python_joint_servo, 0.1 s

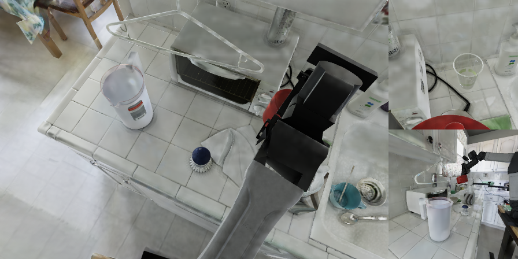R joints -20 102 114 -44 0 2, 459 -161 340, 81 -28 -51, -35 -94 -4, 22. Camera 155 -15 800, 39 11 -91, 26 -96 -1
arm.servo_j([-0.342, 1.779, 1.998, -0.762, -0.007, 0.036])
arm.gripper.move(0.022)

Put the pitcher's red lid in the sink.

arm.servo_j([-0.489, 1.977, 2.278, -0.765, 0.034, 0.019])
arm.gripper.move(0.011)
